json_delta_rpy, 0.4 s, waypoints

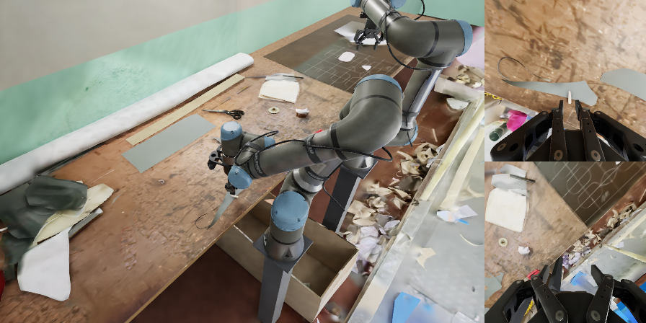R 246 -714 357, -1 0 -100, -70 -72 0, 87. L 287 261 57, 0 0 -100, 41 -91 0, 28. Camera -257 819 962, 48 -54 -69, -75 -67 0

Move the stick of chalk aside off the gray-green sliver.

{"right": {"position": {"x": 0.0, "y": 0.0, "z": -0.1}}, "left": {"position": {"x": -1.2, "y": -4.4, "z": -37.0}, "rotation": {"roll": 0.0, "pitch": 0.1, "yaw": 1.1}}}
